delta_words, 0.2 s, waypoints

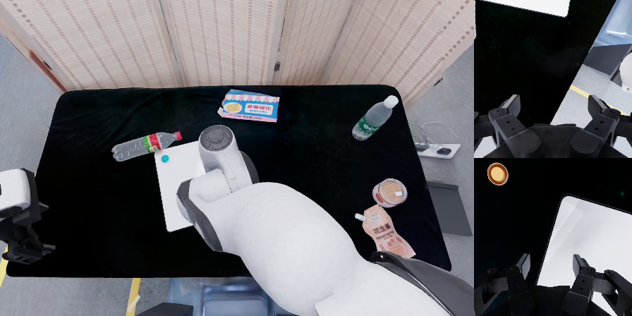R -51 798 248, -1 100 1, -85 -1 -52, 56. L -411 550 73, 1 100 -3, 44 -3 -90, 85. Camera 859, -1 92 39, 100 1 0

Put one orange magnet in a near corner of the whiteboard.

R right 45 up 5 near 17 tipaway 1 close 1 L right 0 tipaway 0
